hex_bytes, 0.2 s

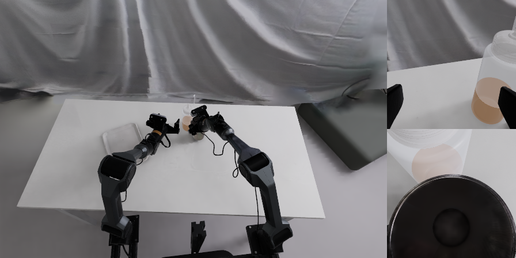R 43 931 620, -26 85 47, 88 1 47, 83. L -114 892 635, 28 33 90, 95 0 -30, 99. Camera 1033, 1 84 54, 100 -1 0

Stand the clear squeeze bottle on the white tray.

7DE82F6857F680981A91A7F88388037F67FC804015
